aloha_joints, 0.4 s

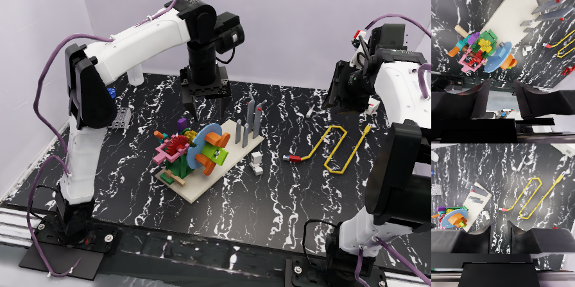R joints -3 74 71 -43 -20 4, 334 -266 235, 68 29 -68, 14 -95 -27, 33. L joints -45 114 126 -92 -10 -62, 264 32 225, 25 -1 -97, 29 -95 8, 58. Camera -351 -97 716, 71 13 -69, 18 -98 0
[-0.787, 1.996, 2.199, -1.613, -0.172, -1.089, 0.64, -0.054, 1.284, 1.232, -0.751, -0.341, 0.068, 0.37]

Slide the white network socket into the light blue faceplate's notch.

[-0.958, 2.078, 2.257, -1.556, -0.367, -1.054, 0.65, -0.053, 1.284, 1.231, -0.757, -0.335, 0.067, 0.37]
